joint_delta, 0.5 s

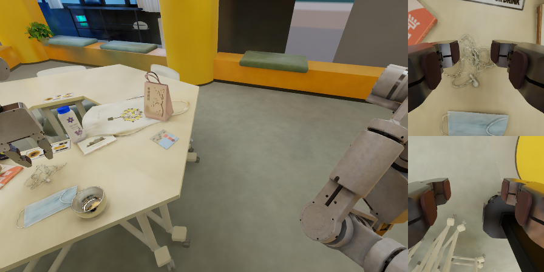R joints 154 -108 -63 -99 120 -142 -144, 360 -441 63, 1 0 -100, -100 -1 -1, 101. L joints -152 -63 109 -56 -26 104 -33, 663 732 65, 16 12 -98, 57 -82 -1, 68. Torso joints 193. Base. Camera 60 0 677, 78 0 -63, 0 -100 -1

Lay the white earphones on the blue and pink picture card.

L536503490482502483498501 B500500500
